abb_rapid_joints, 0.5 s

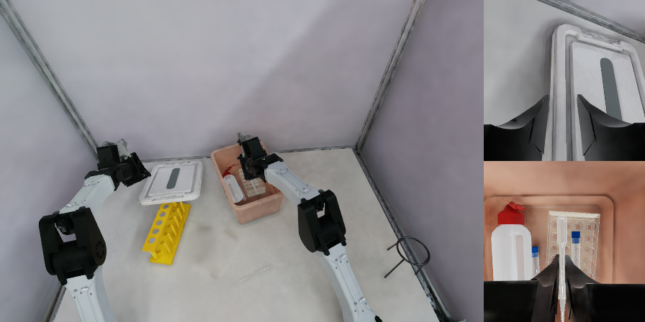R joints 24 144 129 -30 5 5, 584 -59 72, 68 21 -70, 29 -96 0, 6. L joints 8 126 103 -18 12 -16, 583 346 107, 76 -9 -64, 18 -92 35, 35. Camera -76 -19 853, 68 -2 -73, -6 -100 -3
T_ROB_R: MoveAbsJ [23.8,144.0,129.1,-29.8,5.1,4.7], vmax, fine, tool0;
T_ROB_R: g_MoveTo 5.9;
T_ROB_L: MoveAbsJ [8.0,126.0,102.8,-17.6,11.6,-16.4], vmax, fine, tool0;
T_ROB_L: g_MoveTo 35.1;

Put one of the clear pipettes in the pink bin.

T_ROB_R: MoveAbsJ [23.4,144.7,128.3,-26.5,4.6,3.9], vmax, fine, tool0;
T_ROB_R: g_MoveTo 0.0;
T_ROB_L: g_MoveTo 34.6;
